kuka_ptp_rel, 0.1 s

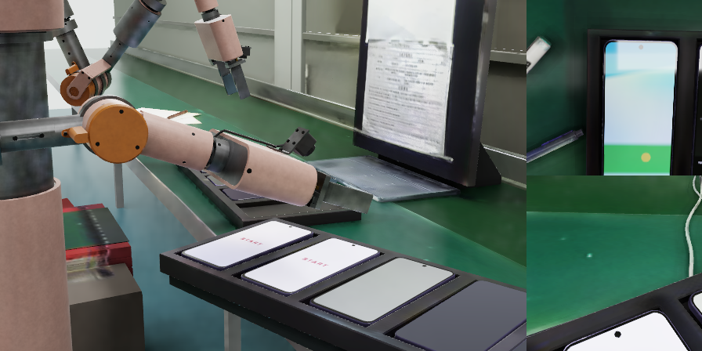R joints 60 -73 -80 -121 19 23 0, 368 -417 115, 94 0 -35, 0 -100 2, 78. L joints -111 -94 122 -119 2 122 -30, 486 280 154, 33 -2 -94, -2 -100 2, 78. Camera -8 -1112 330, 36 90 -24, 93 -37 0

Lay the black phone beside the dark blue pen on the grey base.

L: PTP_REL {A1 0.13, A2 -0.75, A3 3.03, A4 0.21, A5 2.22, A6 -1.45, A7 -1.50}
